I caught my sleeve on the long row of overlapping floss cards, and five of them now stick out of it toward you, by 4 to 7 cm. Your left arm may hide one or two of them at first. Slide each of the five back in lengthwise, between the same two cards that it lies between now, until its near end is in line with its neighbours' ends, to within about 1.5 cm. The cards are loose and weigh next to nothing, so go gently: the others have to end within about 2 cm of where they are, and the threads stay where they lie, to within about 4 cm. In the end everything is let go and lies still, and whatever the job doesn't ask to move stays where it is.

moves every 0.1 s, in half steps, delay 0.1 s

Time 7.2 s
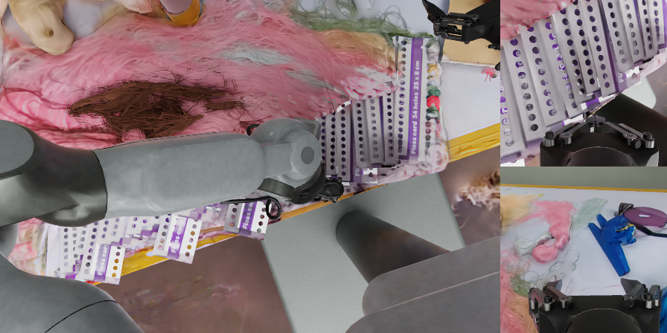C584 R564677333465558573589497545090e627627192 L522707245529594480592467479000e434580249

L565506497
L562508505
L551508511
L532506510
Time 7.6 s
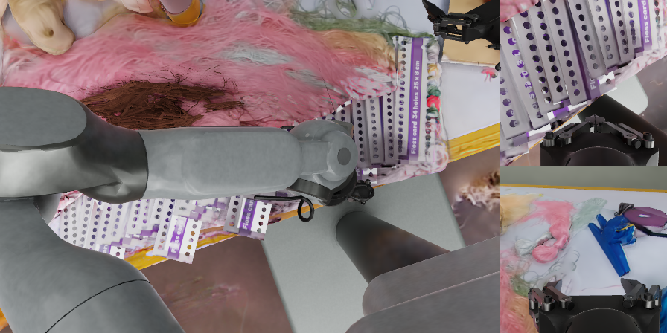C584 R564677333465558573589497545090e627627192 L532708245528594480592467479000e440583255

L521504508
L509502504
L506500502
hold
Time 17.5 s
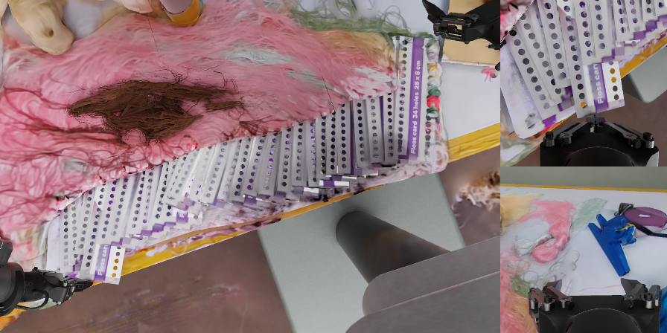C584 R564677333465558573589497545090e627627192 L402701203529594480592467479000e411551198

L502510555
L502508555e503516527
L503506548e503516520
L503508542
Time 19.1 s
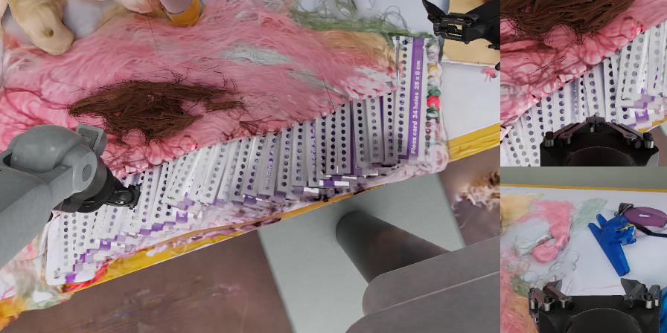C584 R564677333465558573589497545090e627627192 L428698246500598482597496476000e414547218

L545514528499504508500e524506571
L531510520500504504500e525494563
L506506502
hold
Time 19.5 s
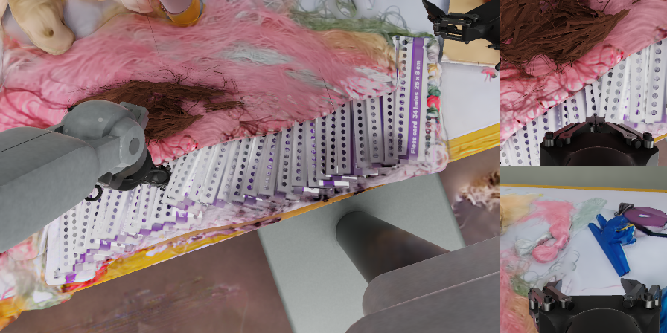C584 R564677333465558573589497545090e627627192 L437701253494598482597501474000e418549231

L500500496
L500500496
hold
hold
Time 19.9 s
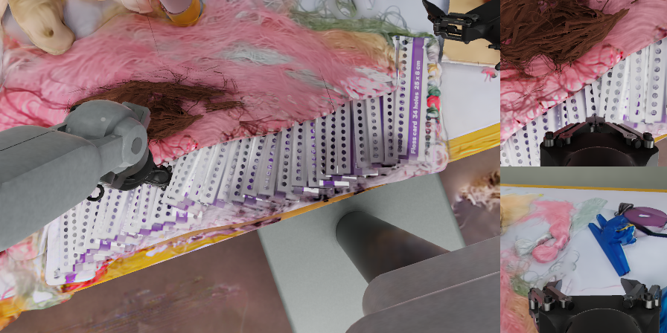C584 R564677333465558573589497545090e627627192 L437701252494598482596501474000e419549232

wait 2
L502510505
L503520510
L504522512e522504547
L505518510e528496554
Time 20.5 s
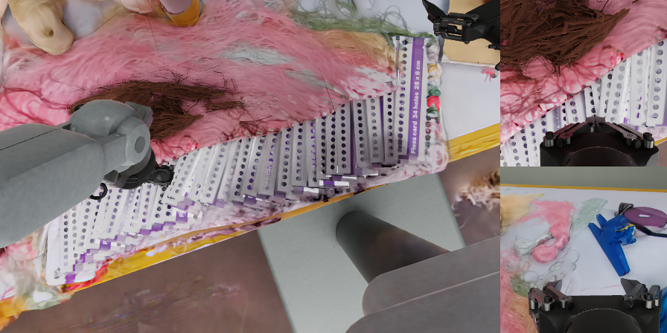C584 R564677333465558573589497545090e627627192 L438703253494598482597501474000e419550234

L497508503
L495508502
L500512504e525496540
L504516506e532496551
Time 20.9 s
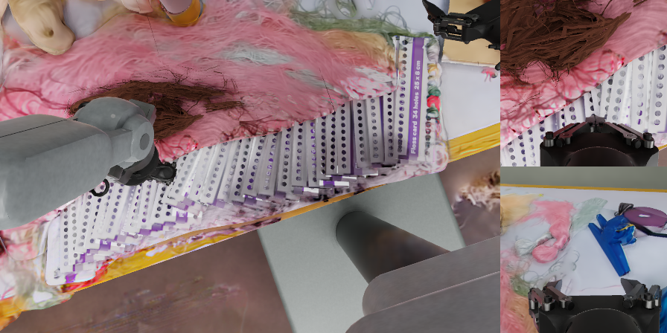C584 R564677333465558573589497545090e627627192 L438706254494598482597501474000e423550241

L497508503
L495506502
L501508498e520498527
L503506499e520496527
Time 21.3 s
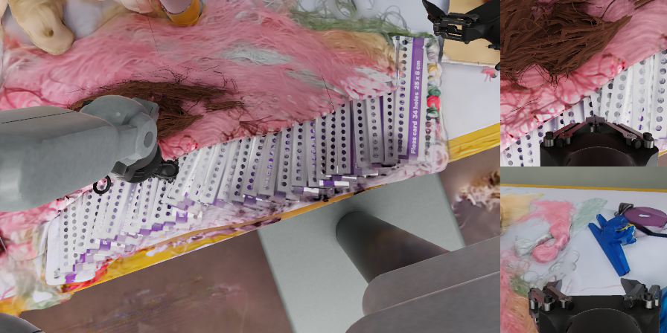C584 R564677333465558573589497545090e627627192 L438707255494598482597501474000e427549247

hold
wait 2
L501502498
L506502496
L511502489
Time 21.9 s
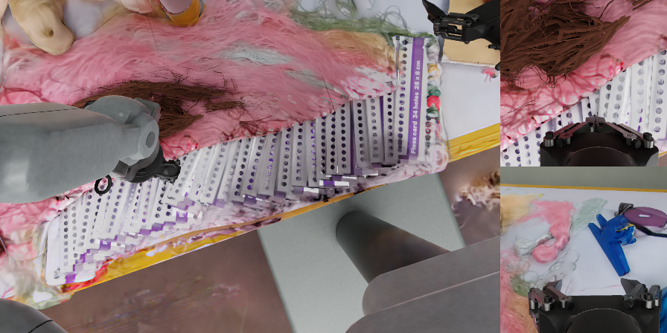C584 R564677333465558573589497545090e627627192 L439708255494598482596501474000e429549250

L517500485e516494519
L517500485e520492525
L518500481
L515500482
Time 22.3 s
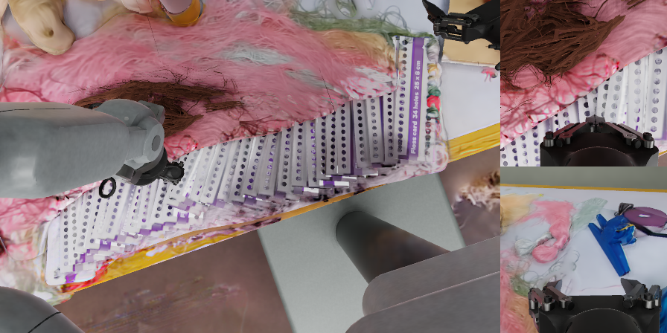C584 R564677333465558573589497545090e627627192 L440708254493598483596502474000e431548253

L518500481
L518500481
L520500482e510498513
L517500485e514498514
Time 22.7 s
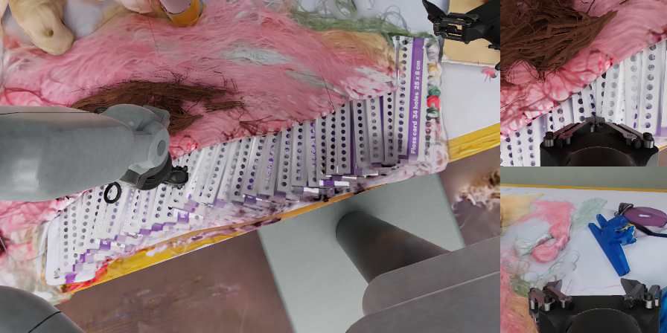C584 R564677333465558573589497545090e627627192 L442708252493598483596502474000e432548253

L511500489
L505502491
L505502493
L505502493
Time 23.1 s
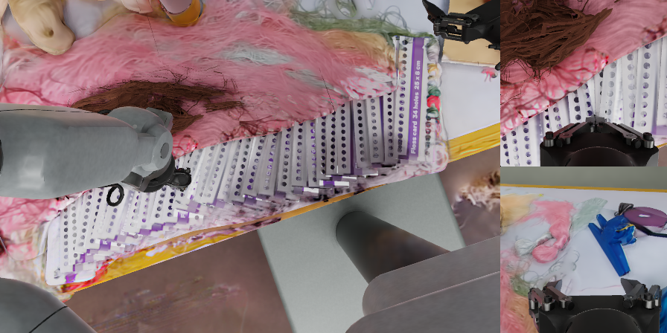C584 R564677333465558573589497545090e627627192 L443708252493598483596502474000e433547255

L505500493
L505500493
L505502493
L504502495
L504500495
L504500495
L504500495
L504500495
L501500496
L501500496
L501500496
L501500496
L501500496
L501500496
L501494498
L498488499
L496472500500500500540
L490458505502500501540
L478442489502500501540
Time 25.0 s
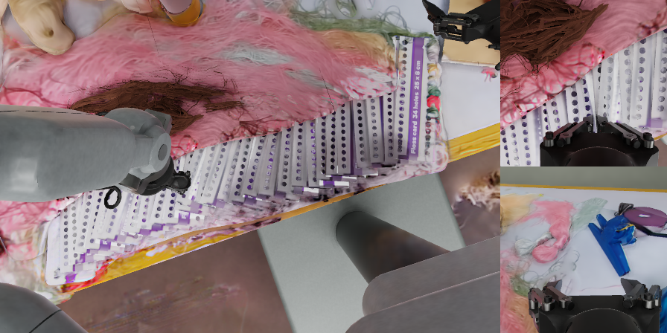C584 R564677333465558573589497545090e627627192 L444704250494598481596501474016e433544253

L470430471502500501540
L459428452502500501540
L455432440502500501538
L459452441502498501523
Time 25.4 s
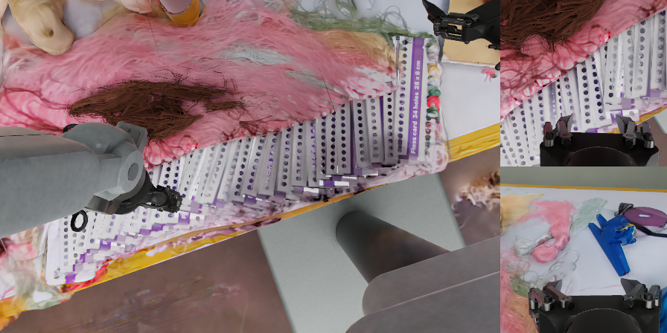C584 R564677333465558573589497545090e627627192 L437691242494598482596501473073e429532245

L468470449502498501510e467472425
L478484468e468490434
L487492484
L491496501
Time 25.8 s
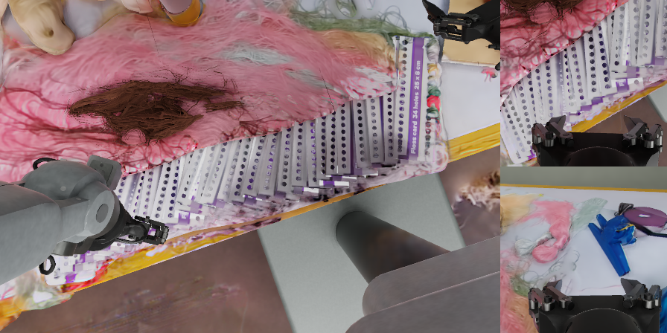C584 R564677333465558573589497545090e627627192 L432686232494598481597501474089e424526233

L493498506
L495498509
L494498510
L494498510
L496498509
L497500507
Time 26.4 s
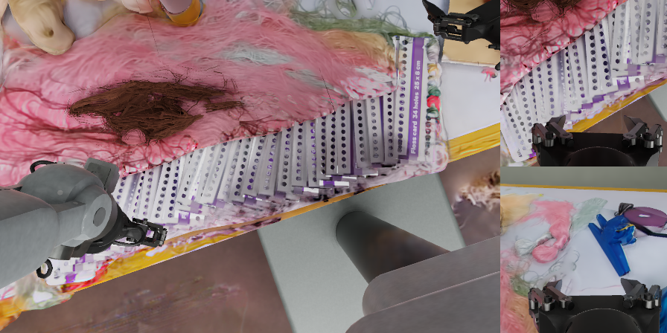C584 R564677333465558573589497545090e627627192 L432686231494598482597501474089e423526232

L498500506
L499500504
hold
hold
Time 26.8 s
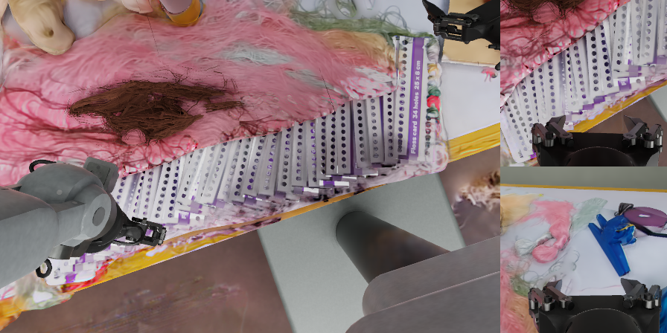C584 R564677333465558573589497545090e627627192 L431686232494598482597501474089e423526232

hold
hold
hold
hold
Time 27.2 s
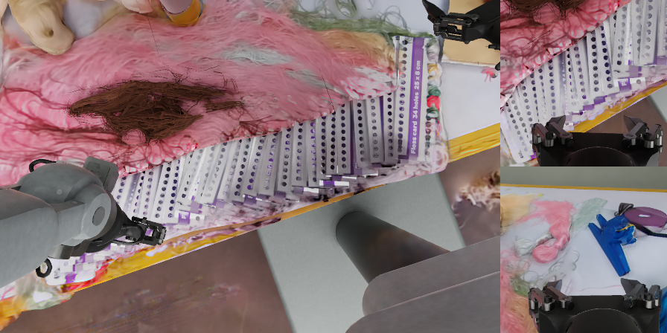C584 R564677333465558573589497545090e627627192 L431686232494598482597501474089e423526232

hold
hold
hold
hold
